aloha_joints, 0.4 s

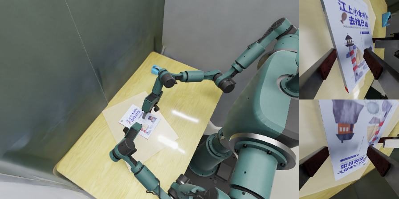R joints -65 131 -122 59 0 -80 46, 455 92 56, 7 48 -88, 0 88 48, 65. L joints -101 -94 102 -103 -39 93 -17, 453 205 53, 14 -69 -71, -15 -73 67, 46. Camera 210 464 967, 27 -44 -86, -86 -51 0
[-1.771, -1.634, 1.775, -1.806, -0.680, 1.630, -0.291, 0.54, -1.135, 2.289, -2.123, 1.036, 0.002, -1.400, 0.794, 0.76]

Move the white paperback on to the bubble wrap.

[-1.763, -1.628, 1.754, -1.797, -0.712, 1.619, -0.261, 0.52, -1.136, 2.280, -2.150, 1.025, 0.025, -1.374, 0.813, 0.72]
